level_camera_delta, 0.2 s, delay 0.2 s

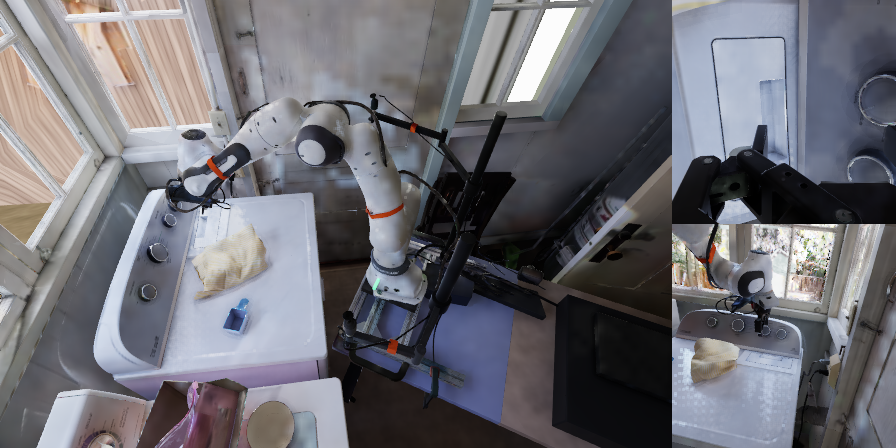R -542 894 830, -34 94 -4, -94 -34 -8, 86. Camera 1041, 0 76 65, 100 0 0

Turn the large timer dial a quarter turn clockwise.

R495478387492504546501
